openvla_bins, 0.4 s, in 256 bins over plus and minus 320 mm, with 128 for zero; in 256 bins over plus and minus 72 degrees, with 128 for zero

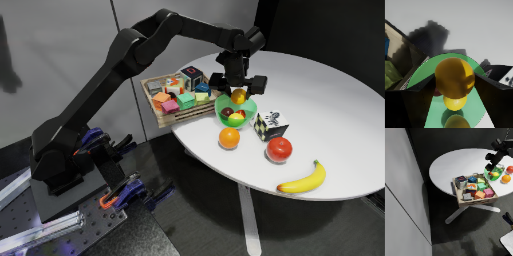R 169 -115 687, 30 49 82, 88 19 -44, 55. Camera 501, 0 -71 -70

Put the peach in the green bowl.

128 130 129 127 128 128 148
